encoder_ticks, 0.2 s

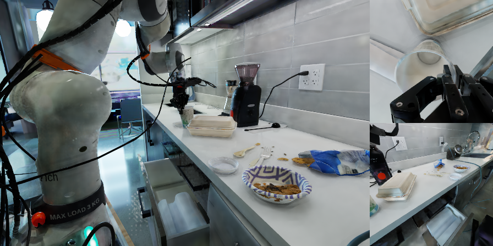R joints 20 28 20 -96 -15 130 -58, 568 415 101, 14 5 -99, -96 -23 -15, 7. Camera -13 -449 290, 55 80 -24, 82 -58 -4
2274,2366,2271,950,1874,3528,1386,7

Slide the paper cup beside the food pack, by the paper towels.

2250,2303,2288,854,1877,3559,1340,8
